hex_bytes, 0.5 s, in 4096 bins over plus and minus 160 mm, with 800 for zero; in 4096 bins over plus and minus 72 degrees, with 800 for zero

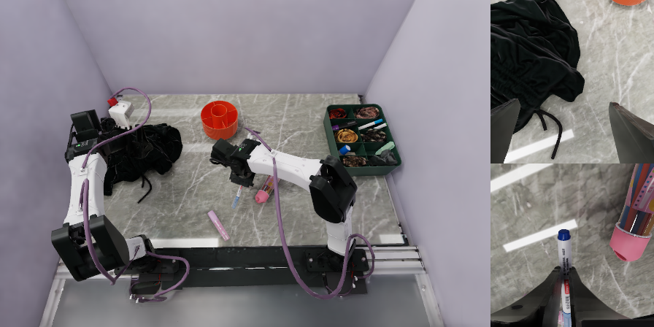R 9 859 429, 11 91 40, 95 3 -32, 10. L -331 739 502, 32 60 74, 94 -12 -31, 86. Camera 956, 2 86 50, 100 -2 0

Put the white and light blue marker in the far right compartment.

D72BF78BA70793B969FFF800800800800800800000
